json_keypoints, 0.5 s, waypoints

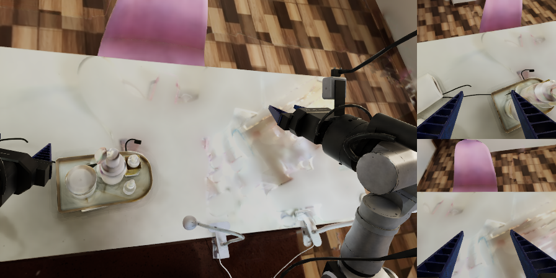R 426 -208 193, 75 17 -63, 13 -99 -11, 78. L 335 322 194, 71 -24 -66, -25 -97 8, 77. Camera 144 198 716, 34 -34 -88, -11 -94 32
{"right": {"points": [335.5, -227.7, 269.2, 419.9, -159.6, 198.3, 432.3, -256.0, 187.8]}, "left": {"points": [249.2, 351.1, 272.5, 322.8, 275.3, 197.6, 347.0, 369.3, 189.6]}}

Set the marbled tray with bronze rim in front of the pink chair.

{"right": {"points": [314.6, -155.3, 252.4, 372.9, -85.0, 170.8, 380.8, -129.9, 152.5]}, "left": {"points": [272.3, 368.3, 270.1, 326.1, 311.0, 176.1, 334.2, 358.0, 164.9]}}
